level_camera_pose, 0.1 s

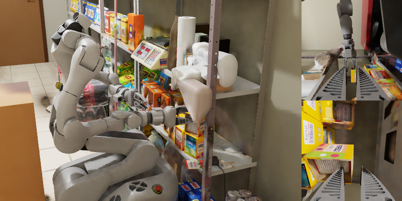R 220 686 1676, 93 7 36, 5 -100 6, 49. L -32 695 1837, 56 0 -83, 1 100 0, 29. Camera 915, 0 34 94, 100 0 0
R555672669593507536505400506049 L492674709556500417501600500029

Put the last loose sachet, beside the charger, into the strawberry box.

R555672669593507537505400506050 L492674709556500417501600500030
